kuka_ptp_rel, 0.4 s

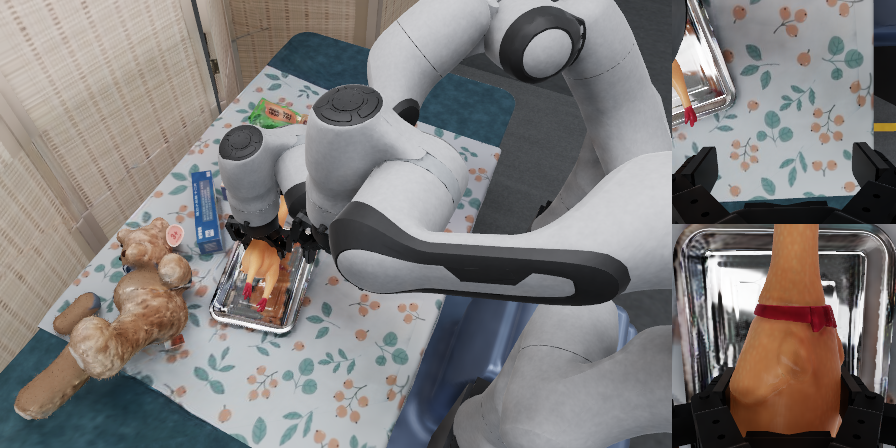R joints 18 40 24 -93 -23 128 80, 544 163 93, 1 -4 -100, -96 -27 0, 58. L joints 0 -41 -1 -153 0 113 45, 333 246 312, 1 1 -100, -100 1 -1, 85. Camera 154 593 981, 27 -51 -81, -88 -48 1

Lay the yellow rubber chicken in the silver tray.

R: PTP_REL {A1 1.14, A2 2.43, A3 -1.11, A4 0.54, A5 -0.72, A6 1.94, A7 0.71}
R: GRIP(18.4)
